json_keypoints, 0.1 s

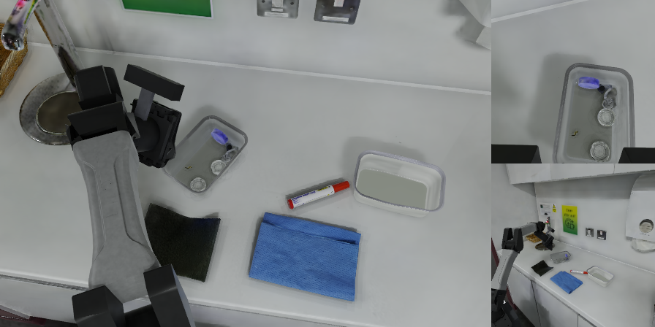R 504 232 116, 63 -22 -75, -29 -96 4, 20. Camera 152 6 750, 49 11 -86, 21 -98 0
{"arm": {"points": [428.4, 258.2, 205.7, 509.7, 250.8, 115.4, 497.9, 212.3, 116.9]}}

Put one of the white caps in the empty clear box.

{"arm": {"points": [453.0, 231.1, 187.7, 531.4, 216.1, 95.7, 513.8, 179.4, 95.7]}}
